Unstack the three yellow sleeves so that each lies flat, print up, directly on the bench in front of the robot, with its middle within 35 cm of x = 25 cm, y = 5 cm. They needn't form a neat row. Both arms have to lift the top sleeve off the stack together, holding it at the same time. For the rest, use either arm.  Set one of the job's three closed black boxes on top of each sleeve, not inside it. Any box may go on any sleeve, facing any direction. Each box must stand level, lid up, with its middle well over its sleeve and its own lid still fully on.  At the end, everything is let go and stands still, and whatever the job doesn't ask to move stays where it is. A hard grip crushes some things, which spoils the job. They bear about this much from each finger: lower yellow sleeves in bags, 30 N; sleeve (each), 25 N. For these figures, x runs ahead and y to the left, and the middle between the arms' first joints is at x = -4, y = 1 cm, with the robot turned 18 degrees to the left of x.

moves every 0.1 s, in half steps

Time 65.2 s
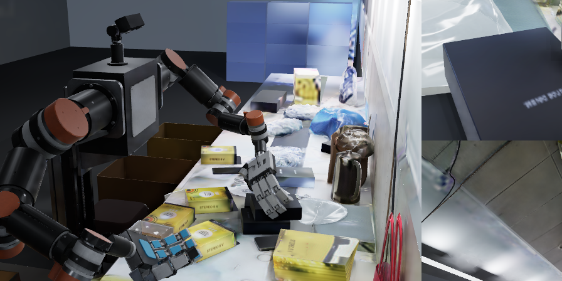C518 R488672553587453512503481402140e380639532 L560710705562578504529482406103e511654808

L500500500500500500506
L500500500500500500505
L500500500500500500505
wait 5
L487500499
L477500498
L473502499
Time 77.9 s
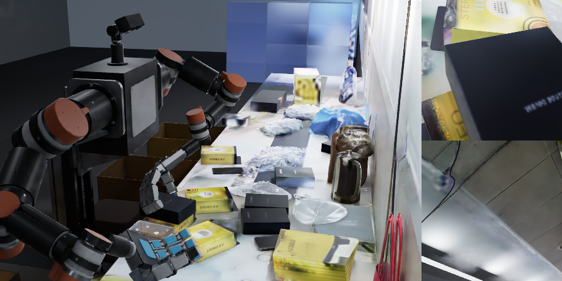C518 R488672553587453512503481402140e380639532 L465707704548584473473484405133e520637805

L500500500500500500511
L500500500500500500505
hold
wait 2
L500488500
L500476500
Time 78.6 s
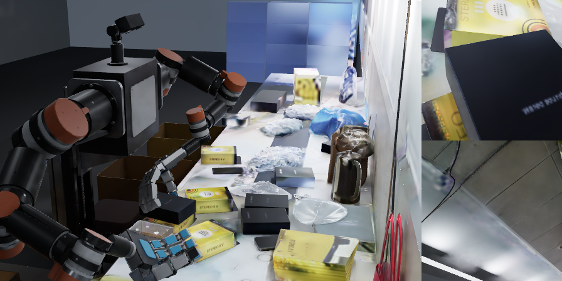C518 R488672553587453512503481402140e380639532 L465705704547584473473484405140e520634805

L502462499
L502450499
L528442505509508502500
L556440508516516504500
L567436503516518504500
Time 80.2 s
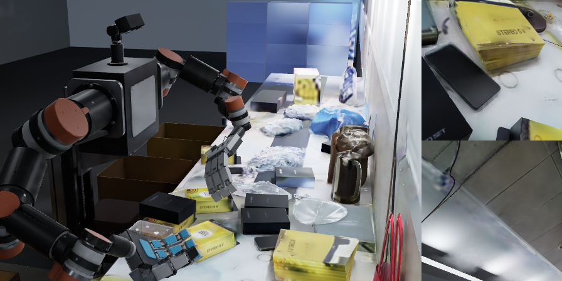C518 R488672553587453512503481402140e380639532 L528689685558580483509474404141e519638805

L732616545498426494500e460588507
L632592553504456499500e472554505
L540540525502484501500e488520503
L503506503
hold
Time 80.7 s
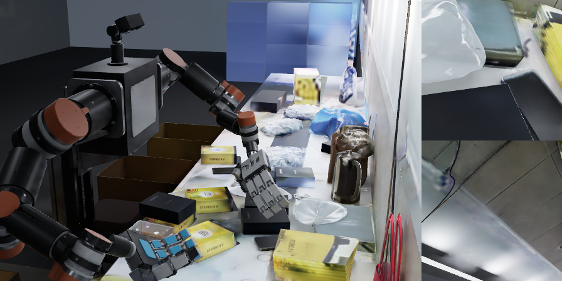C518 R488672553587453512503481402140e380639532 L553704692561579501535474410141e514649806

hold
hold
L500502500
L500504500
L498504501
L498506501
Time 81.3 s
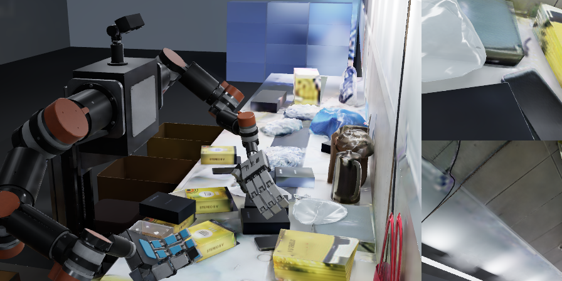C518 R488672553587453512503481402140e380639532 L553704692562579501535474410141e514650806

L498506501500502500500
L498504501
L498504501
L498504501
L498504501
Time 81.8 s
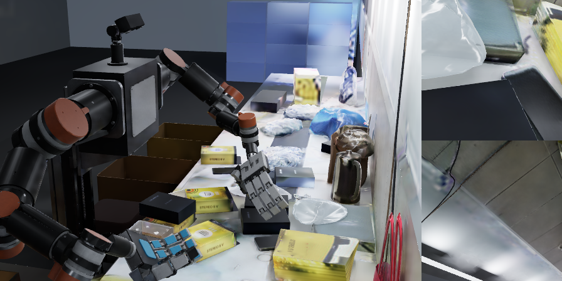C518 R488672553587453512503481402140e380639532 L552705692562579501534474410141e513650806

L498506499
L499506498
L500504500
L498504501
L498504501
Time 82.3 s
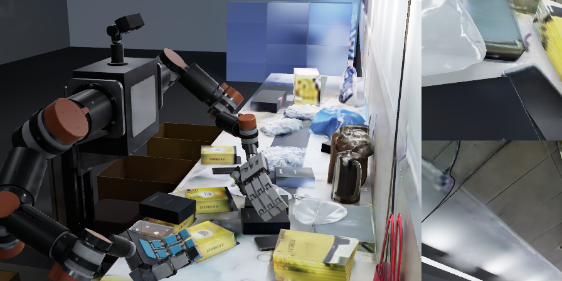C518 R488672553587453512503481402140e380639532 L552707692561579501534474410141e513651805

L500506500
L500506500
L500504500
L500504500
L500506500
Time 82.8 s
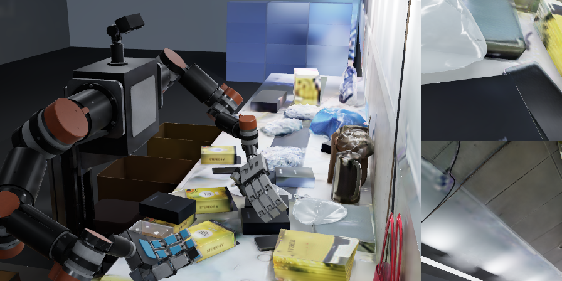C518 R488672553587453512503481402140e380639532 L552708692561579501534474410141e512652805

L500506500
L500504500
L500504500
L500506500
L500506500
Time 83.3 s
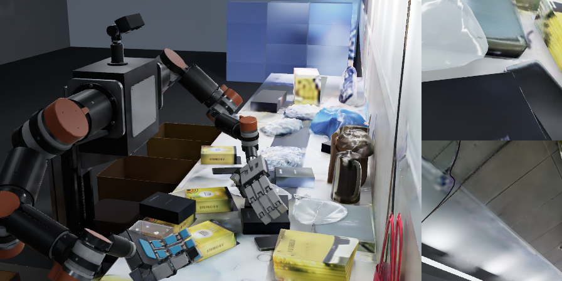C518 R488672553587453512503481402140e380639532 L552709692562579501534474410141e511653804

L500504500
hold
L500504500
L500506500
hold
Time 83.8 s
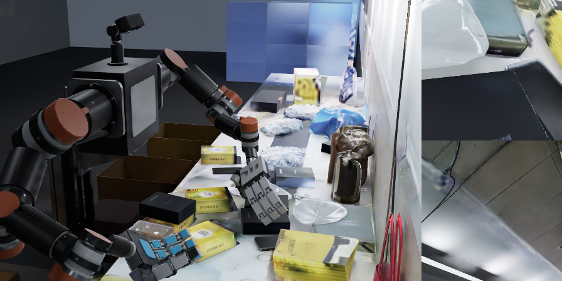C518 R488672553587453512503481402140e380639532 L552710692561579501534474410141e511653804

L500502500
L500504500
hold
L500504500
L500504500
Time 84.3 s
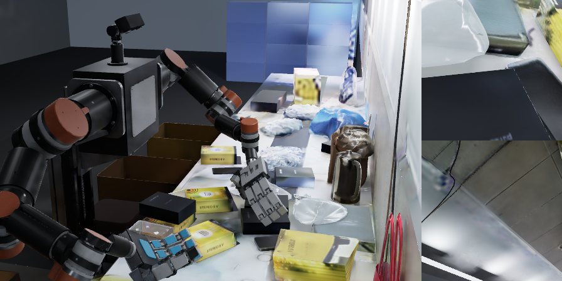C518 R488672553587453512503481402140e380639532 L552711692561579501534474410141e511654804

hold
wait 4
L487500499
L477502498
L481504499
L479502499
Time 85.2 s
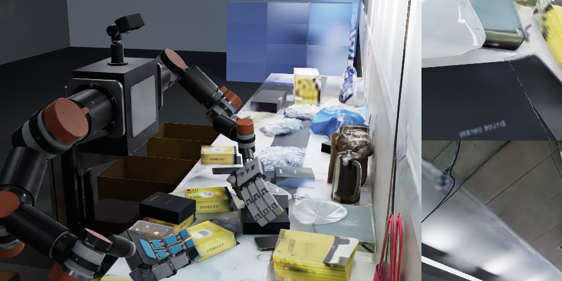C518 R488672553587453512503481402140e380639532 L549711692561579501534474410141e510654805

L475500499
L479502499
L479502499
L475502499
L481502499
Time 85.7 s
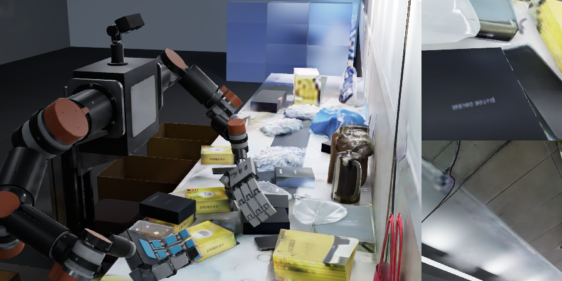C518 R488672553587453512503481402140e380639532 L542711691561579501534474410141e511655808

L481500499
L475500499
L481500499
L492488500
L500476500
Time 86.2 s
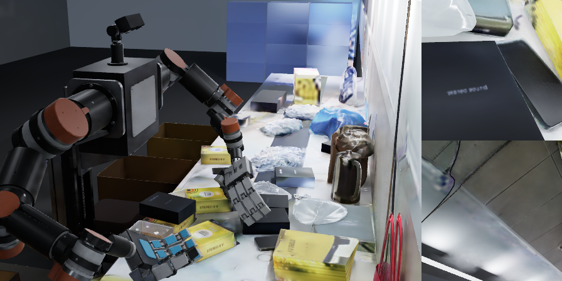C518 R488672553587453512503481402140e380639532 L537710691561579501535474410141e512653809

L499486511
L493498521
L491502521
L492504517
L494504516
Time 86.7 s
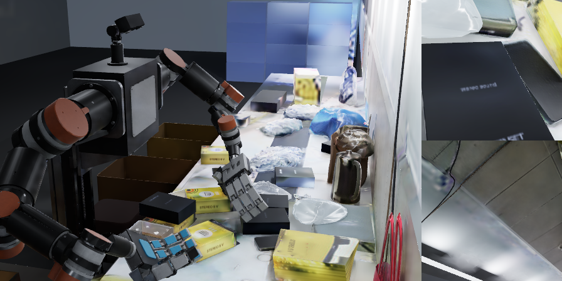C518 R488672553587453512503481402140e380639532 L535709696561579500534474410141e514651815

L494502516
L495502512
L496502509
L496502509
L496502509
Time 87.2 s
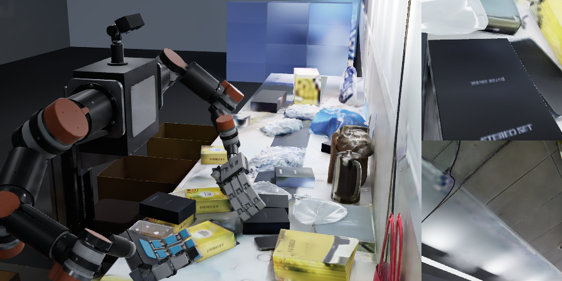C518 R488672553587453512503481402140e380639532 L534709699561579500534474410141e514651818

L496502509
L496502509
L498502507
L498502507
L498502507
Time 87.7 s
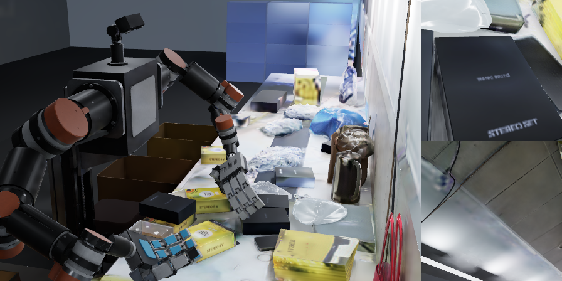C518 R488672553587453512503481402140e380639532 L533709701561579500534474410141e514651820

L497502505
L499502504
L499502504
L499500504
L499500504
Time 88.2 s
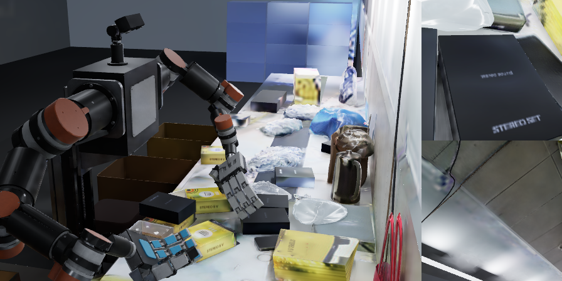C518 R488672553587453512503481402140e380639532 L532709702561579501534474410141e514651821

L499500504
L499502504
L499502504
L497500503
L497502505
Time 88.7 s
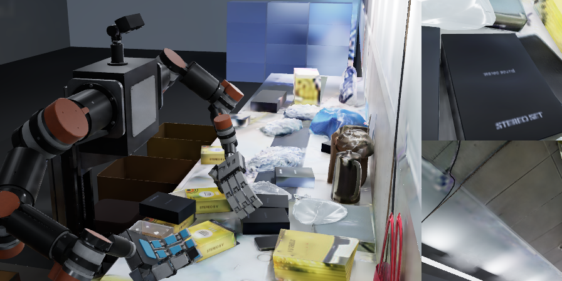C518 R488672553587453512503481402140e380639532 L532709703561579501534474410141e513651822

L499502504
hold
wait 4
L503512503
L505522505
L505526505
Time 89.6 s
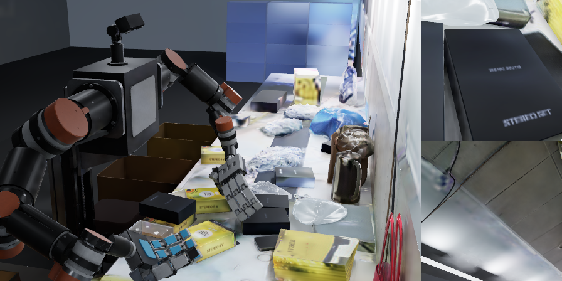C518 R488672553587453512503481402140e380639532 L532712704562579500534474410141e512654823

L505526505
L505524503
L506522500
L506520500
L504518501
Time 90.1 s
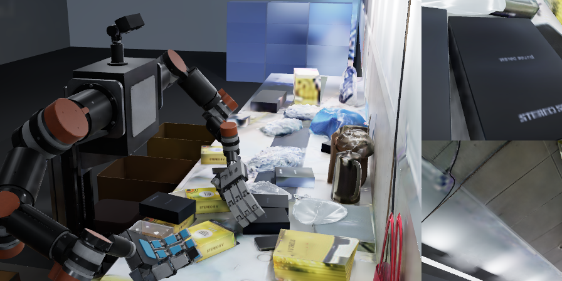C518 R488672553587453512503481402140e380639532 L534718705562579501534474410141e506660822

L504516501
L502508499
L506502498
L512502497
L512504497500498500500
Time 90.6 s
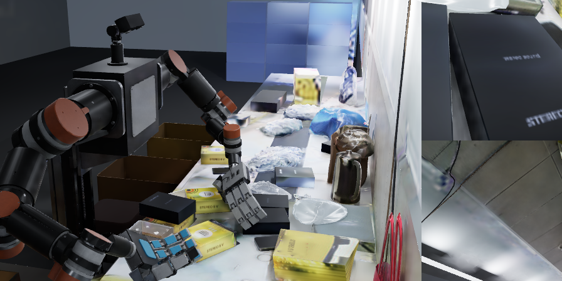C518 R488672553587453512503481402140e380639532 L536721705562579501534474410141e505662820

L510504497
L507502494500496500500
L504500493
L502498493500496500500
L505498495
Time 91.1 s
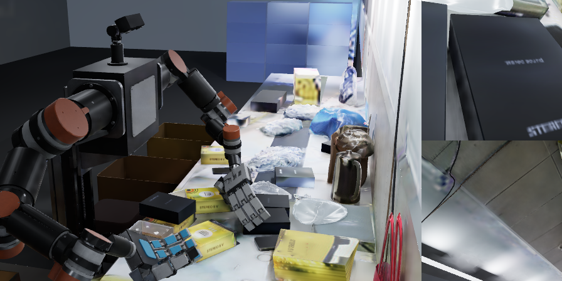C518 R488672553587453512503481402140e380639532 L538721703561579503538474411141e505662819

L503500495500498500500
L503500495
L501500496500498500500
L503500495499496498500
L503500495
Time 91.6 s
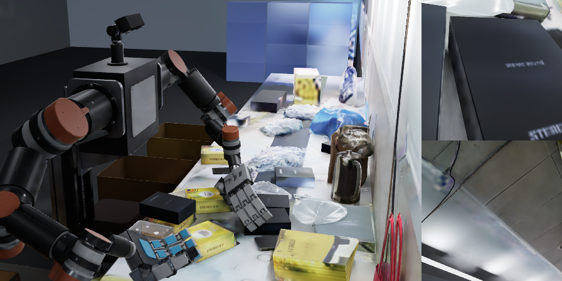C518 R488672553587453512503481402140e380639532 L539721702562579505540474412141e505662818

L499500496500498500500
L501500496
L501500496500496500500
L503498495
L500498494500498500500
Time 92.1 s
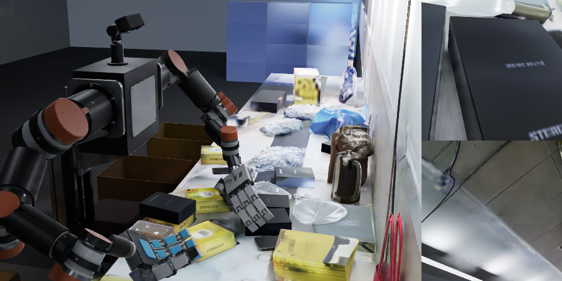C518 R488672553587453512503481402140e380639532 L539721701561579506543474413141e505662816

L501500496
L501500496500498500500
L503500495500496500500
hold
hold
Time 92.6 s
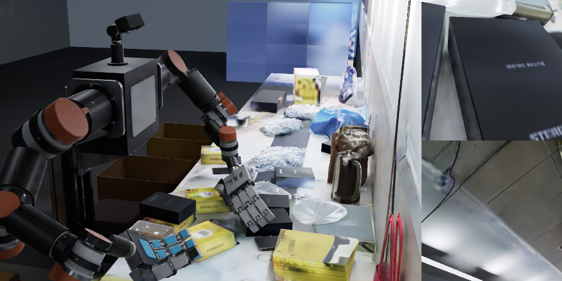C518 R488672553587453512503481402140e380639532 L539721700561579508544474414141e505662815

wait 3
L505502503
L509504504500502500500
L509504504
L509502504500502500500
L505502503
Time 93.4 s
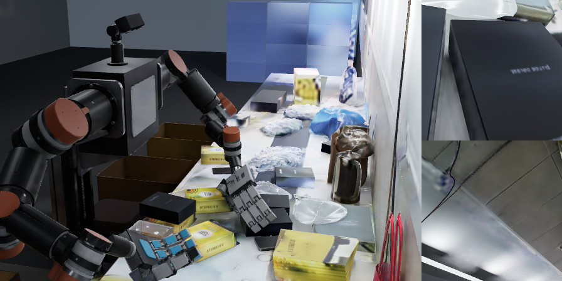C518 R488672553587453512503481402141e380639532 L541722701562578507543474413142e504663815

L505502503
L507502502
L506500500
L506500500
L506500500
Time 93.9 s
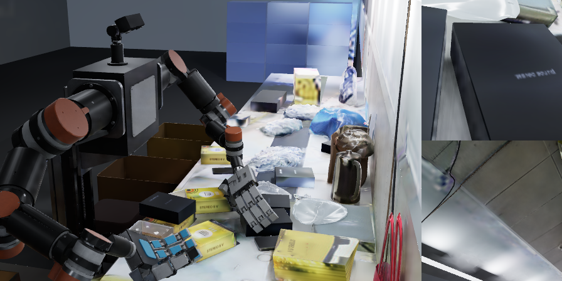C518 R488672553587453512503481402141e380639532 L543722701562579507543474413142e504663815

L506500500
L504500501
L504500499
L504500499
L504500501
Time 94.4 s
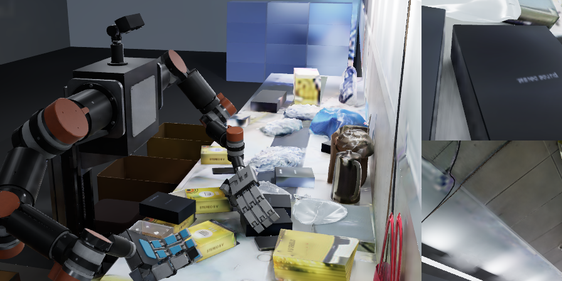C518 R488672553587453512503481402141e380639532 L544722701561579507543474413142e504663814

L504500501
L504500501
L504500501
L503500497500500500493
L501500496500500500493
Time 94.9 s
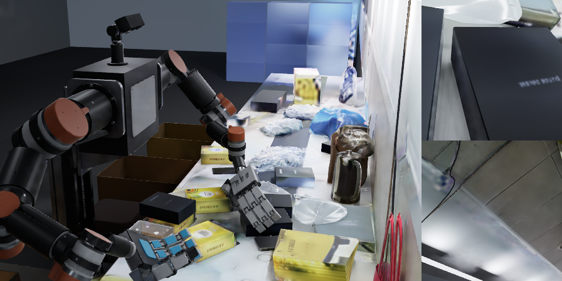C518 R488672553587453512503481402141e380639532 L545722701561579507543474413135e504663814

L501500496
L501500498500500500466
L500500500500500500466
hold
L500500500500500500506
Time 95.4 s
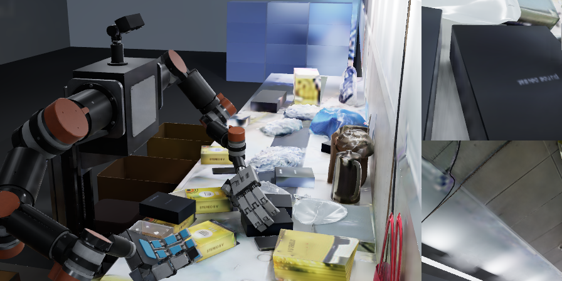C518 R488672553587453512503481402141e380639532 L545722700562579507543474413105e504663813

hold
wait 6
L489498499501500502500
L477498498501500504500
L474498497499500502500
L474496497499500502500
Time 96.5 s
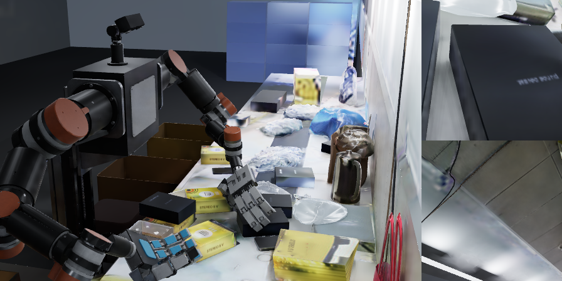C518 R488672553587453512503481402141e380639532 L541722700560580506544475414105e505662814

L483500498
L487492497499498511500
L482486495497496521500
L490484494497496526500
L496482493496494532500
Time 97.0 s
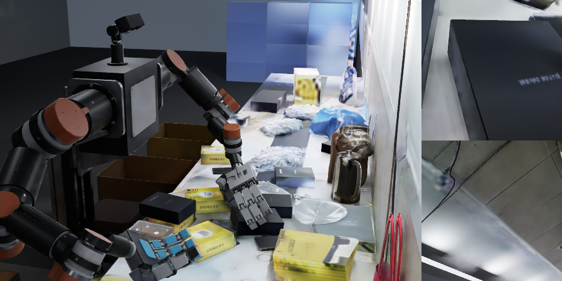C518 R488672553587453512503481402141e380639532 L536719699543590506551482416105e508659815

L495480491494490533500
L494478491494490531500
L489476490494488531500
L487476489493486529500
L485478490491486529500
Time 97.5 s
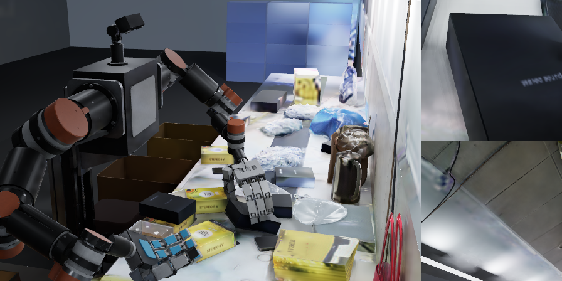C518 R488672553587453512503481402141e380639532 L533712696512599503564494424105e512654814

L487478491491486529500
L492480494489486530500
L495482495489484528500
L502484499489484528500
L507484502487486528500
